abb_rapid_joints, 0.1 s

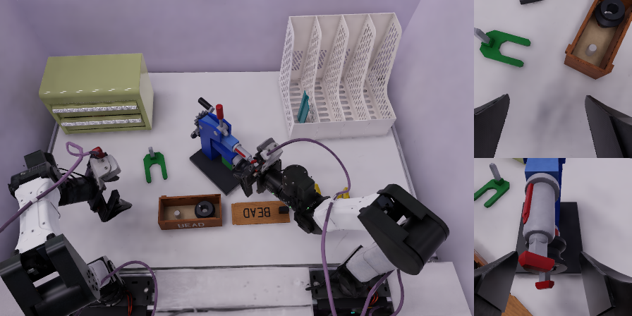R joints 40 85 21 54 -1 0, 299 -47 114, 74 65 -17, 66 -75 1, 73. L joints 27 69 47 -63 58 85, 225 280 136, 42 -74 -53, -87 -49 -1, 86. Camera -165 16 952, 51 -4 -86, -4 -100 2
T_ROB_R: MoveAbsJ [40.0,85.0,21.4,53.8,-1.0,-0.4], vmax, fine, tool0;
T_ROB_R: g_MoveTo 73.1;
T_ROB_L: MoveAbsJ [27.4,68.7,46.6,-62.9,58.2,85.0], vmax, fine, tool0;
T_ROB_L: g_MoveTo 86.5;

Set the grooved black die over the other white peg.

T_ROB_R: MoveAbsJ [40.1,85.0,21.4,53.8,-1.3,-0.4], vmax, fine, tool0;
T_ROB_R: g_MoveTo 71.5;
